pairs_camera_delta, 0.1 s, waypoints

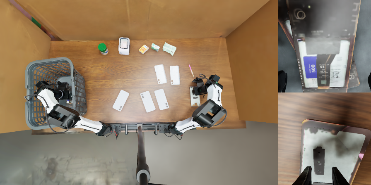R 462 -6 993, -2 13 99, 98 -17 4, 24. L -556 32 949, 2 16 99, 100 0 -2, 95. Camera 1019, 0 -15 -99

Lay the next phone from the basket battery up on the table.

R: position x=+1 y=-1 z=+0 rotation rx=+0.1 ry=+0.2 rz=+0.0 grip=-1 | L: position x=+0 y=-1 z=+4 rotation rx=+0.1 ry=+0.1 rz=-0.1 grip=+1
